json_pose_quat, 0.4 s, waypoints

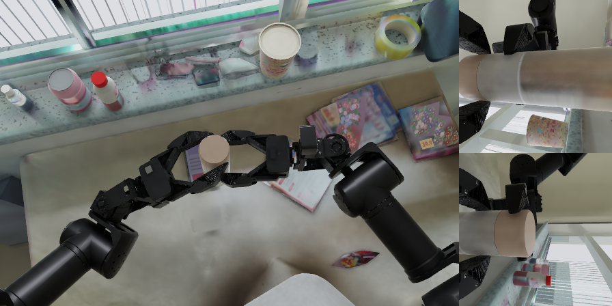R 429 -10 221, 24 96 -12, 97 -24 0, 63. L 431 -23 276, 21 -95 22, 98 21 0, 64. Camera 190 12 1021, 29 -7 -95, -23 -97 0
{"right": {"position": [0.429, -0.010, 0.221], "rotation": [0.409, -0.587, -0.463, -0.523], "gripper": 0.063}, "left": {"position": [0.431, -0.023, 0.276], "rotation": [0.608, 0.392, 0.486, -0.491], "gripper": 0.064}}

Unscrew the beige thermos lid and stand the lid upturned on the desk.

{"right": {"position": [0.431, -0.010, 0.221], "rotation": [0.392, -0.601, -0.443, -0.537], "gripper": 0.050}, "left": {"position": [0.432, -0.023, 0.277], "rotation": [0.624, 0.377, 0.498, -0.470], "gripper": 0.050}}
